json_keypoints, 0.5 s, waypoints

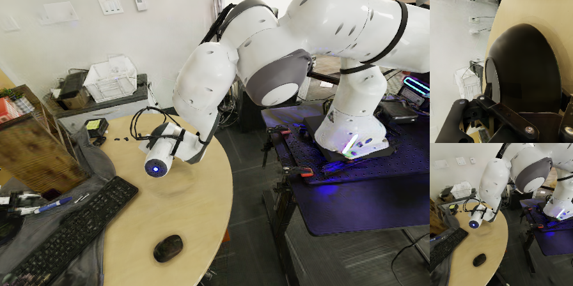R 659 -223 48, 10 -88 -46, -3 46 -89, 88. Camera 428 460 661, 1 -71 -70, -99 8 -10
{"arm": {"points": [647.2, -116.9, 103.1, 661.0, -247.6, 95.9, 657.3, -198.0, -0.1]}}

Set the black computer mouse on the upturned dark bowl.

{"arm": {"points": [643.3, -38.2, 117.8, 662.7, -167.7, 104.1, 653.8, -113.9, 10.6]}}
